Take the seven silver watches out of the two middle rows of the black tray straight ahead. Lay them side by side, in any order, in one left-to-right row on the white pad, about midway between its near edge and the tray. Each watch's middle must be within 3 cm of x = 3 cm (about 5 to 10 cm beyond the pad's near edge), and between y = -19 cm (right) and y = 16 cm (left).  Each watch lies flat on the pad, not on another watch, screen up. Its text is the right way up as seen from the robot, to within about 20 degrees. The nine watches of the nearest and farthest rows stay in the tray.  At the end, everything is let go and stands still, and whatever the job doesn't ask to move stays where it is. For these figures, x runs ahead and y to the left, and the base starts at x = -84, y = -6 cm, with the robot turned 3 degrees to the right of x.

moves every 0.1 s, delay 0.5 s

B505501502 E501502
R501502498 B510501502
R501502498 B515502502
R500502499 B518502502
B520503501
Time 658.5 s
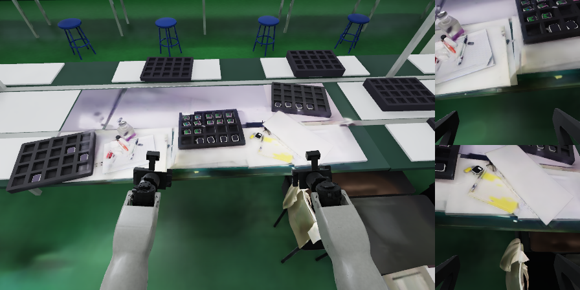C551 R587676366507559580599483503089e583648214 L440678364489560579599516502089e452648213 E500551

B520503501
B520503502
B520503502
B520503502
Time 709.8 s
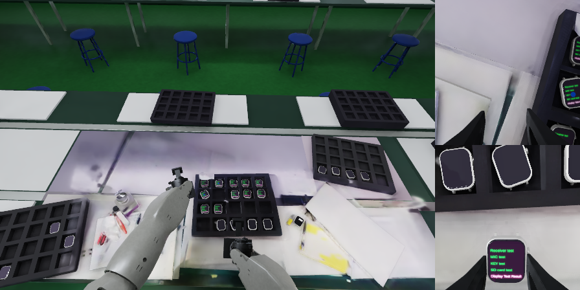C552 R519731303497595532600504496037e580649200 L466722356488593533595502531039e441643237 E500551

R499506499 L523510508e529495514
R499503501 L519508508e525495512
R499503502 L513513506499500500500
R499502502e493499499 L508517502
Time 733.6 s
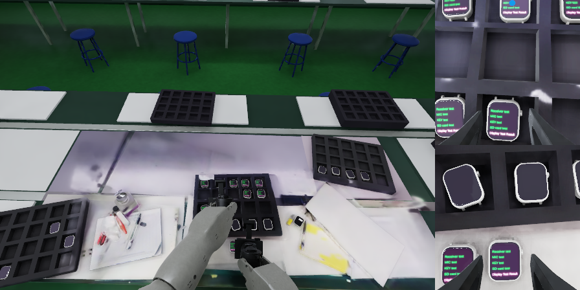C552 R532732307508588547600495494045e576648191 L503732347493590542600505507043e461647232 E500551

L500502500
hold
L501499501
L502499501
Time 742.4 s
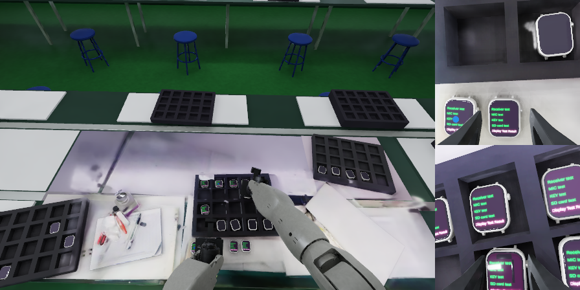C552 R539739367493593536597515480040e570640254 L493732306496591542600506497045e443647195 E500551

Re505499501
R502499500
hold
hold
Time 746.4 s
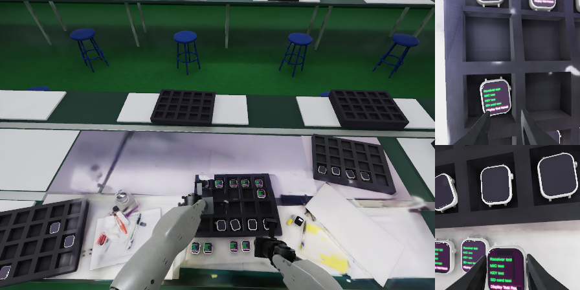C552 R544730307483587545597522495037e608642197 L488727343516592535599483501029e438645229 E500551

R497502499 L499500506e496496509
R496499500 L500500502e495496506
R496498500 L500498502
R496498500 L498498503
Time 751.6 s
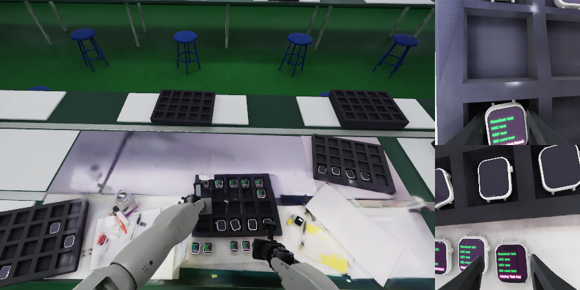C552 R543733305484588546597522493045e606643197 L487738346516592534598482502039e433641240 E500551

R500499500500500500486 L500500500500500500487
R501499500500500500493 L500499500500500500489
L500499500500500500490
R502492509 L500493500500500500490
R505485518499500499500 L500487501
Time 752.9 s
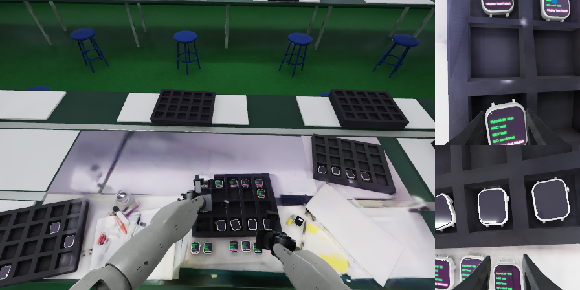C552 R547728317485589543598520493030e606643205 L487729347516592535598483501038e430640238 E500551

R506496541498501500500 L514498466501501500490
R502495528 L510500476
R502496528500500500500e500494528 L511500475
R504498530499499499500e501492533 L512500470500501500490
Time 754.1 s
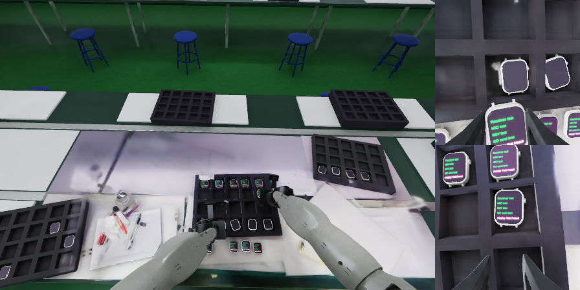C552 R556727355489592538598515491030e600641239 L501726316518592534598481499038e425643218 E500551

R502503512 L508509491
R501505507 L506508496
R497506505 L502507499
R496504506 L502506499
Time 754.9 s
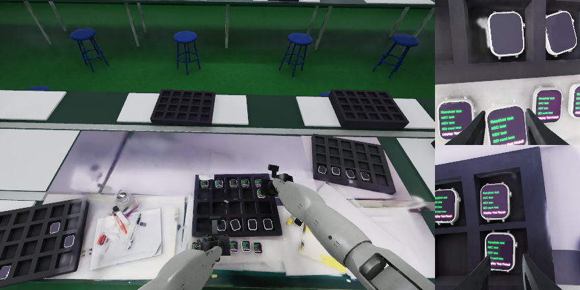C552 R558732365489593535598515492030e596637252 L504732306517593534598483498038e428644211 E500551

R501498503 L504499500
R500498502 L503500498
R500498502 L502500498
L502500499
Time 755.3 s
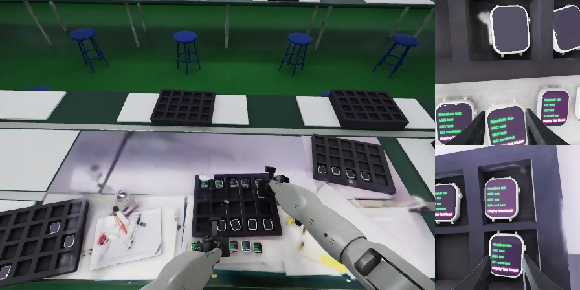C552 R556734366488593535599515493030e595636254 L504735306517592534598483498038e428644211 E500551

L502499500
hold
hold
hold
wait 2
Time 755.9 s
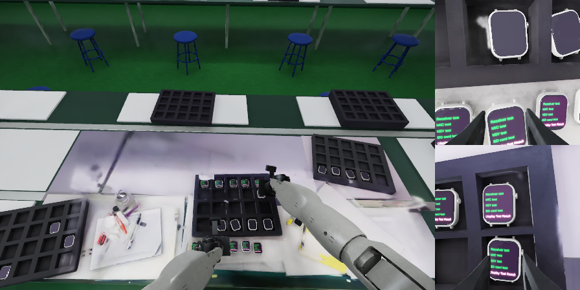C552 R557734366488593535599515493030e595636255 L505735307517592535598482498038e430645211 E500551

hold
R499501500500501499500 L500506500500507500490
R498503500 L501512500500513500490
R499506500 L498513500500510501490
R497506500 L490507507501502502490
R497506501500500499511 L492504505500499502514
R497507500500500499511 L497501501500499501508
R495505499500500500507 L498498501500500500505
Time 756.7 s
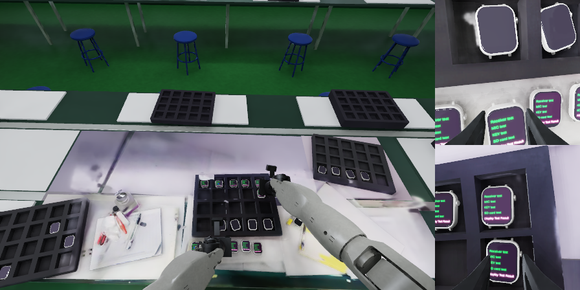C552 R558734367489593536599514492030e595636255 L509737304523592531597480489038e429645212 E500551

R496502499 L497496501
R497502500500500500508 L497485501
R497503500500500500508 L498475501
R497502499500500500495 L493473498504499500500
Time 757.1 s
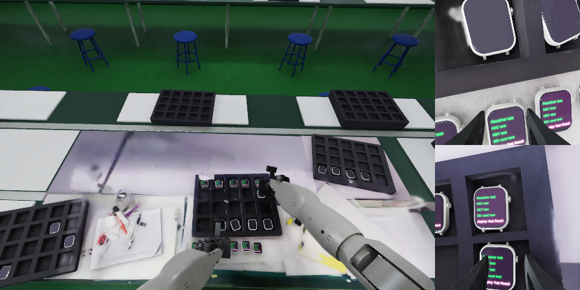C552 R557737367490593536599514491039e593636256 L506739306521592532597482486045e428644215 E500551

R497502498500499499492 L489479494506499500500
R497502498500499500495 L486487490506500500500
R498502497 L486491490504500501500
R499502498 L489492494504500501500
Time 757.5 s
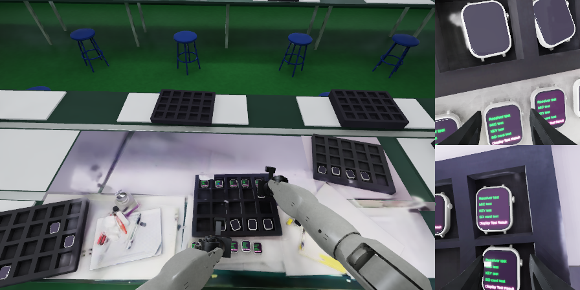C552 R556738368490593536598514490045e592636257 L507732307522592533597481486045e426643213 E500551

R499502498 L493491497503500500500
R499502497 L494492497503500500500
R499502497 L494493497e496497491
R500502498 L494497498e498498492
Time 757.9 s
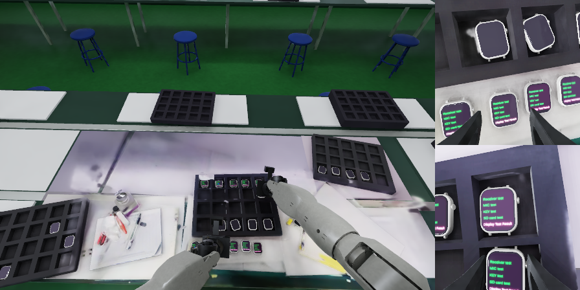C552 R556738368490592537599515491039e591636257 L504727305522589539597482485045e422642210 E500551

R501501499 L497500497
R503500499
R505498499
R504498499
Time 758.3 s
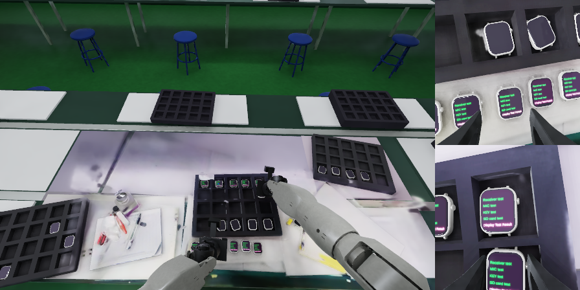C552 R556738368490592537598515491039e591636257 L502724304522588543597483484045e419641207 E500551

R503499499
R504500498
R504500498
R503501498
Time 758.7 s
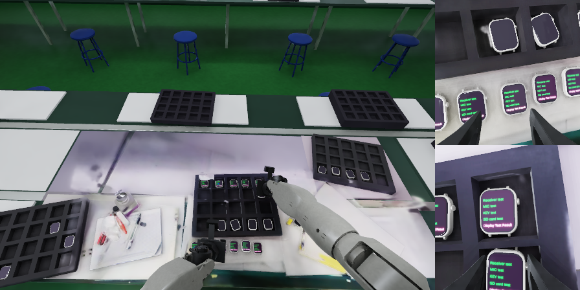C552 R556738368490592537599515491039e591636257 L501724303522588542597483485045e418641206 E500551

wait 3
R500500500499500497500
R501500500499500495500
R503500500499500493500
R502502500500500493500
R502502500500500495487
R502502500499500497487
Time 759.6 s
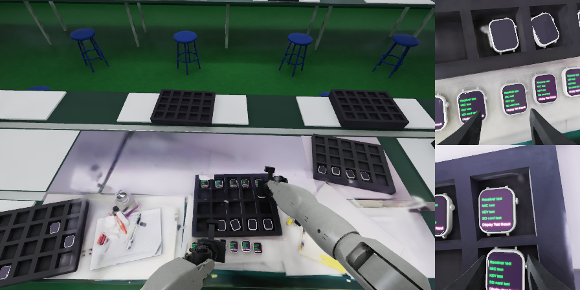C552 R556738368491593537599513491039e591636257 L501724303522588542597483485045e418641206 E500551

R500500500500500499490
R501500500500500499490
R501500499500500499490
hold
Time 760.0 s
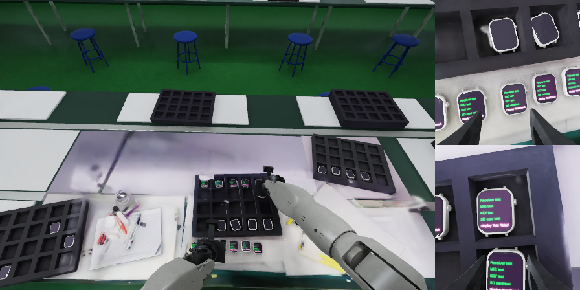C552 R556738368497593536599507491037e590636258 L501724303522588542597483485045e418641206 E500551

hold
hold
hold
R501493500
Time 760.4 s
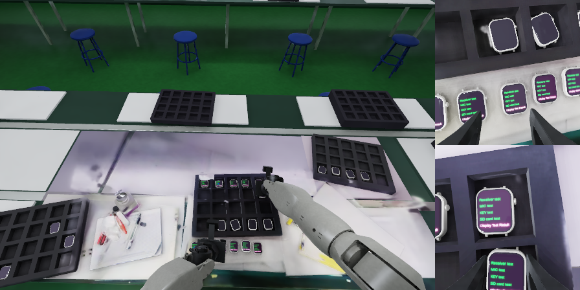C552 R556738368498593536599506491037e590636258 L501724303522588542597483485045e418641206 E500551

R501487500
R501475501
R500465504
R498467492502500503490
R498474478502500503490
R499487476
R499500468500499501490e523501476
R499499465502499501490e526500473
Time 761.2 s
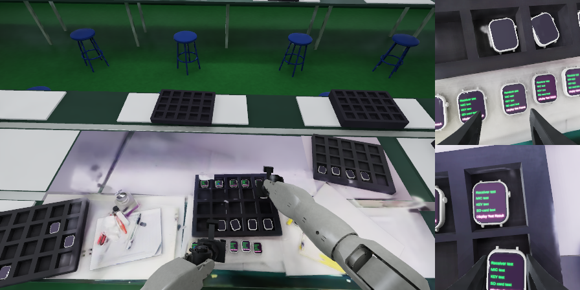C552 R558733366500594534600503491037e593637254 L501724303522588542597483485045e418641206 E500551

R499493466503498502490
R501495465503499502490
R501497464503499502490
R500497464502499502490
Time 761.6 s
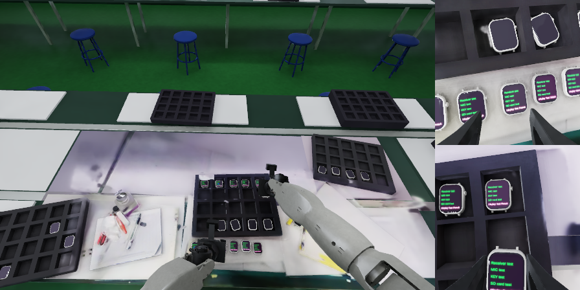C552 R558726358499593536599504491037e601638245 L501724303522588542597483485045e418641206 E500551

R499498463502499502490
R499497464503499502490
R499497464503499502490
R499497463
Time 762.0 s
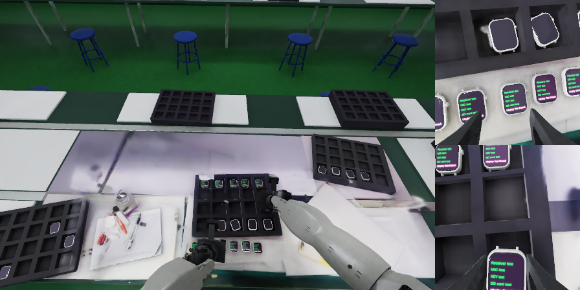C552 R557726342496592540600507494037e610639232 L501724303522588542597483485045e418641206 E500551

R500497463502499502490
R498497465503498502490
R499502467503498502490
R499506471e505496476
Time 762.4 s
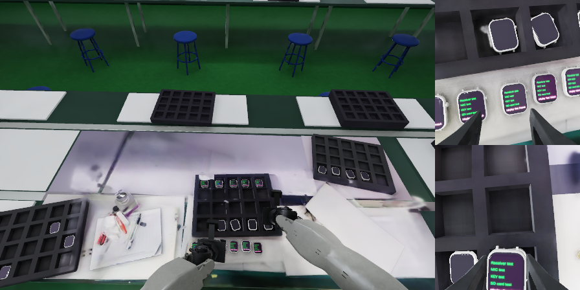C552 R557726330495590543599509494037e616638222 L501724303522588542597483485045e418641206 E500551

R498505477502499502490e502498480
R497504481
R496501488
R497502496
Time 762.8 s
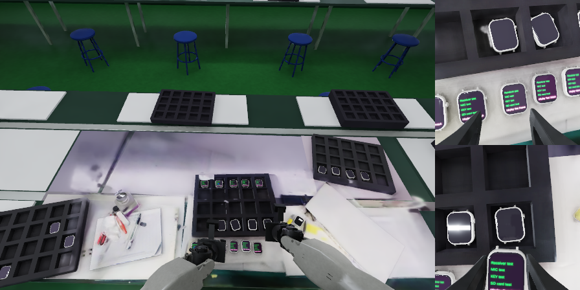C552 R557727314493589546600509496037e622636211 L501724303522588542597483485045e418641206 E500551

R498503500
R498503501
R499503501
R497503500
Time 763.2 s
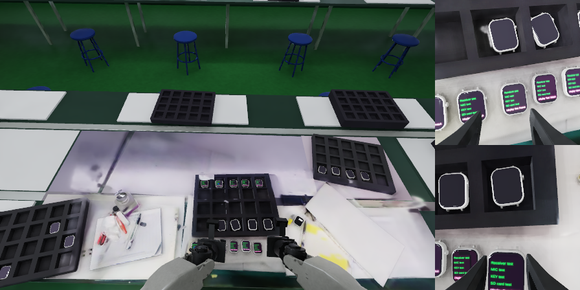C552 R557730306493589546599510497037e623636205 L501724303522588542597483485045e418641206 E500551

R496503501
R495503501
R496500502
R496497503
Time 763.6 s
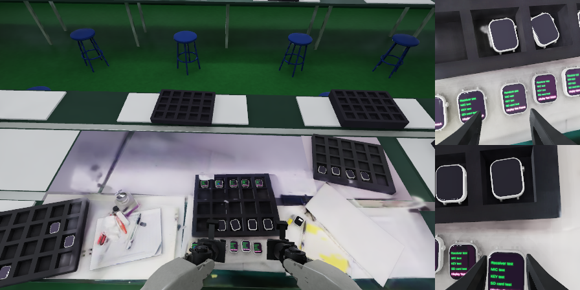C552 R558732305493588547599510497037e623636204 L501724303522588542597483485045e418641206 E500551

R496495504
R496495504
R497496504
R498497503
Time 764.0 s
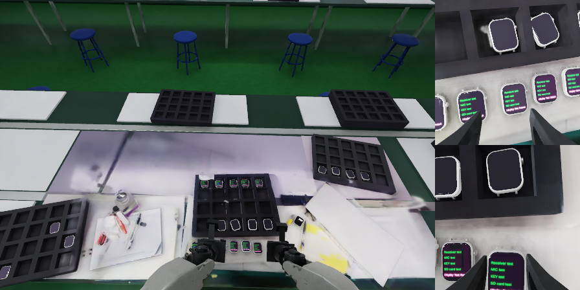C552 R558735304493588546599510497037e622636204 L501724303522588542597483485045e418641206 E500551

R498498502
R499498501
R499498501
hold
hold
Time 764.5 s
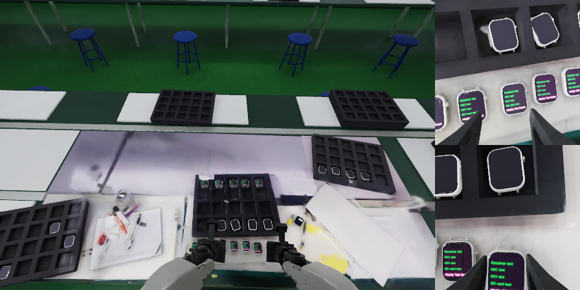C552 R557734304492588547599511497037e622636204 L501724303522588542597483485045e418641206 E500551

R500505501
R499510503
R499509504
R499507502
R500503501501500500514
R500501501501500500508
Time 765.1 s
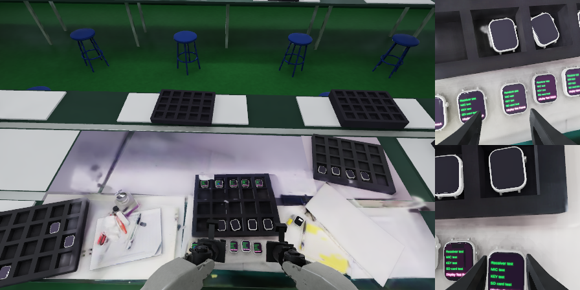C552 R557735305491588547599511497037e621637205 L501724303522588542597483485045e418641206 E500551

R499498500500500500505
R500496500
R499485500
R501476499
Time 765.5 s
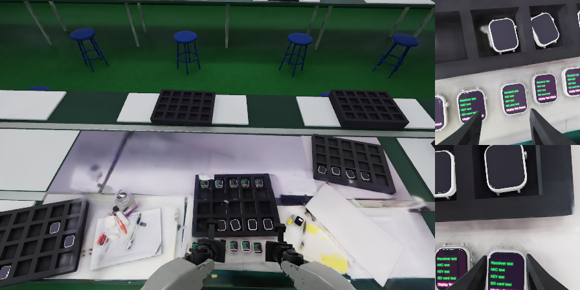C552 R557738306492588547599511497038e620637205 L501724303522588542597483485045e418641206 E500551

R508463492507499500500
R522460483514500498500
R521478480509500497500
R512497484
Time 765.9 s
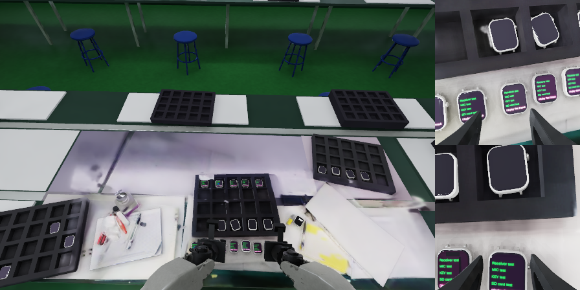C552 R556737306492588547599511497045e622636204 L501724303522588542597483485045e418641206 E500551

R503503494
R499498501
R499498501
R500498501
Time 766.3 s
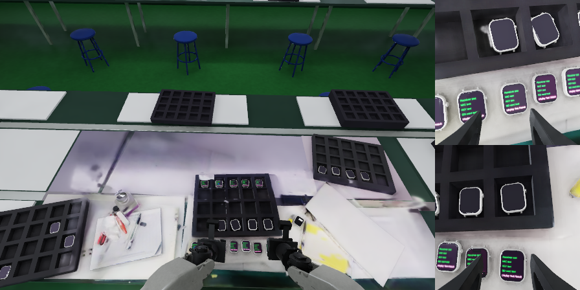C552 R560722303492580559599511499045e628632200 L501724303522588542597483485045e418641206 E500551

hold
hold
hold
hold
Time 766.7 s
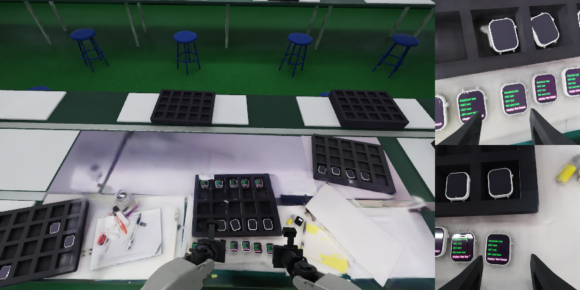C552 R561724301493581558600510499045e630631198 L501724303522588542597483485045e418641206 E500551

hold
hold
hold
hold
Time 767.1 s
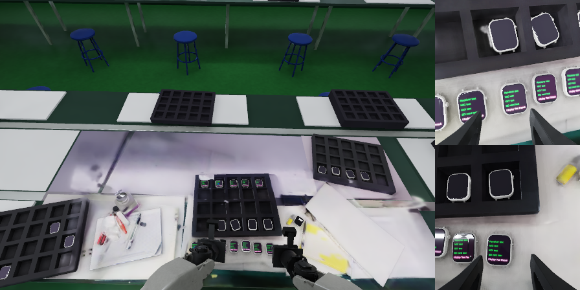C552 R561723301493581558599510499045e630631198 L501724303522588542597483485045e418641206 E500551

hold
hold
hold
hold
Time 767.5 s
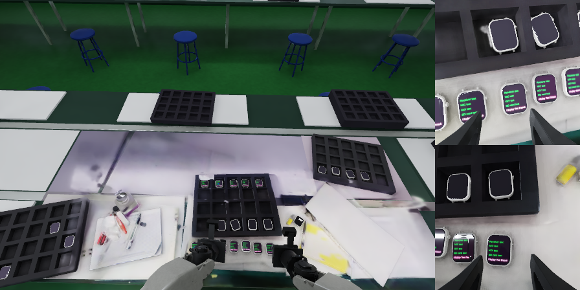C552 R561723301493581558599510499045e630631198 L501724303522588542597483485045e418641206 E500551

hold
hold
hold
hold
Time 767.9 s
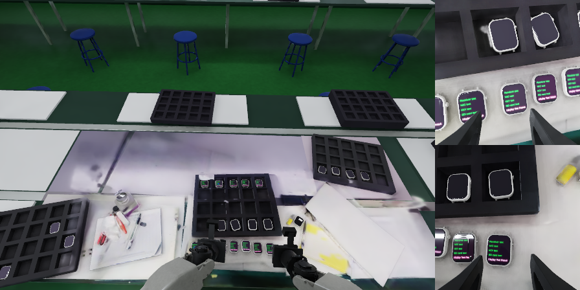C552 R561723301493581558599510499045e630631198 L501724303522588542597483485045e418641206 E500551

done
